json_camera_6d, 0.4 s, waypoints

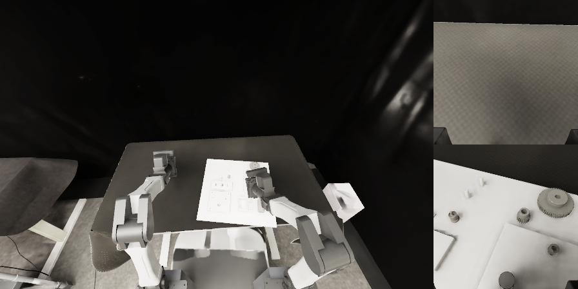R 184 239 911, -18 -12 98, 97 -19 16, 38. L -255 150 969, -5 -18 98, 100 -7 4, 35. Camera 865, -2 -70 -72
{"right": {"position": [0.184, 0.239, 0.911], "rotation": [-0.166, -0.974, -0.153, 0.969, -0.190, 0.158], "gripper": 0.038}, "left": {"position": [-0.255, 0.150, 0.969], "rotation": [-0.058, -0.981, -0.184, 0.997, -0.066, 0.039], "gripper": 0.035}}

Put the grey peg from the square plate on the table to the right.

{"right": {"position": [0.181, 0.228, 0.923], "rotation": [-0.156, -0.970, -0.188, 0.969, -0.187, 0.159], "gripper": 0.038}, "left": {"position": [-0.183, 0.136, 0.937], "rotation": [0.023, -0.989, -0.147, 0.998, 0.031, -0.055], "gripper": 0.036}}
